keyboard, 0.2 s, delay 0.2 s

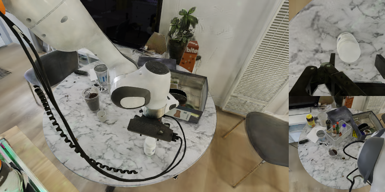R 39 593 364, -1 100 -2, -95 0 30, 70. Camera 735, 2 70 71, 100 -3 0

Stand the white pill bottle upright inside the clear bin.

-
